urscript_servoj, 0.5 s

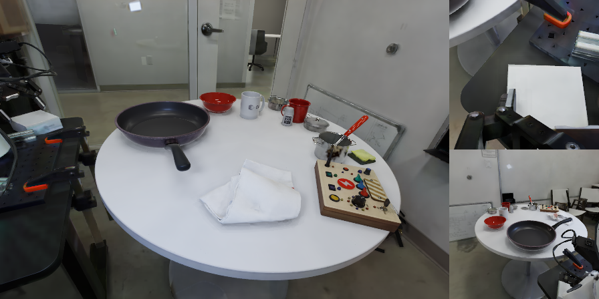R joints 49 10 41 -164 -46 131 10, 69 198 78, 46 -42 -78, -79 -60 -13, 88. Camera 321 -599 368, 39 76 -52, 90 -42 6
servoj([0.8536, 0.1732, 0.7098, -2.8686, -0.8099, 2.2893, 0.1708])
rq_move(1)

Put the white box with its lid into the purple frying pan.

servoj([0.8509, 0.2544, 0.6495, -2.8099, -0.8877, 2.2635, 0.1842])
rq_move(0)
